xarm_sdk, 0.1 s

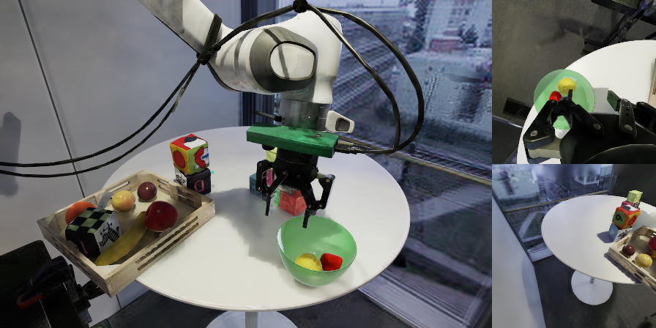R 541 -231 132, -26 -10 -96, -32 95 -1, 71. Camera 190 -490 483, 60 64 -48, 72 -69 0
arm.set_servo_cartesian([540.8, -231.5, 132.1, -179.3, -16.1, -161.8])
arm.set_gripper_position(682)

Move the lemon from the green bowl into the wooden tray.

arm.set_servo_cartesian([570.8, -274.9, 119.9, -180.0, -17.9, -158.6])
arm.set_gripper_position(677)
